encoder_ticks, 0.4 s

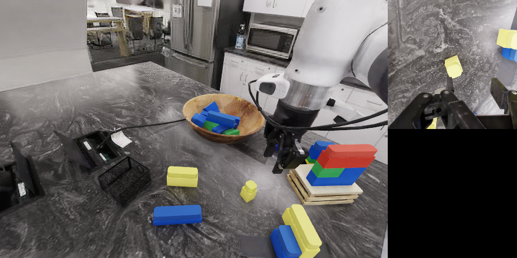R joints 14 -21 11 -138 4 118 -17, 393 188 171, 1 -1 -100, -62 78 -2, 52. Camera 386 580 496, 43 -69 -58, -83 -56 5
2206,1809,2176,478,2092,3391,1855,52

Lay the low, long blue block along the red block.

2212,1985,2219,596,2068,3441,1927,52
